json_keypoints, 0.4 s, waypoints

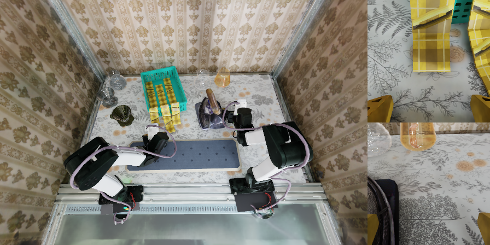R 384 -290 70, 91 -7 -41, -8 -100 1, 93. L 289 145 25, 82 5 -57, 6 -100 1, 69. Camera -124 1 852, 50 -1 -87, -7 -100 -3
{"right": {"points": [274.6, -281.5, 119.7, 387.8, -234.0, 69.6, 379.2, -346.6, 70.6]}, "left": {"points": [190.2, 139.4, 92.7, 291.7, 100.6, 25.1, 286.0, 189.1, 24.0]}}

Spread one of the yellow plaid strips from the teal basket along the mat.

{"right": {"points": [274.7, -281.5, 119.9, 388.0, -234.1, 69.8, 379.2, -346.7, 70.9]}, "left": {"points": [198.8, 142.6, 74.4, 300.6, 103.8, 6.9, 295.6, 193.6, 7.6]}}
